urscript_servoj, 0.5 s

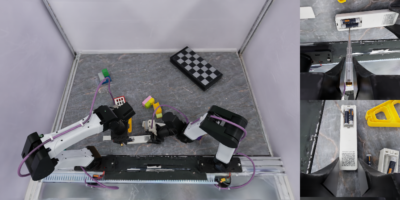R joints 56 102 27 42 -34 -19, 131 48 21, -9 89 -45, 100 9 -1, 36. L joints -49 65 47 -65 1 -51, 87 156 107, 6 -10 -99, 2 -99 11, 13. Camera -161 7 953, 49 3 -87, 1 -100 -3
servoj([0.9834, 1.7868, 0.4781, 0.7306, -0.5971, -0.3379]) # right
rq_move(146) # right
servoj([-0.8623, 1.1405, 0.8183, -1.1280, 0.0093, -0.8930]) # left
rq_move(214) # left

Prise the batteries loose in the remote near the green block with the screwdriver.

servoj([0.9875, 1.7841, 0.4769, 0.7213, -0.5783, -0.3329]) # right
rq_move(179) # right
servoj([-0.9069, 1.0918, 0.9291, -1.2971, 0.0005, -0.9471]) # left
rq_move(255) # left
